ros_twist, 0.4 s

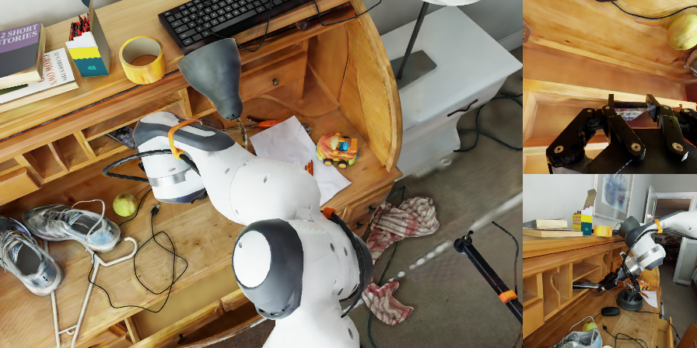R 709 5 313, 65 45 -61, -58 82 0, 50. Camera 32 -61 1311, 46 -16 -87, -33 -94 0

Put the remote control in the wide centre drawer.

twist: {linear: {x: -0.135, y: -0.017, z: 0.080}, angular: {x: -0.27, y: 0.35, z: 0.00}}
gripper: {position: 0.010}
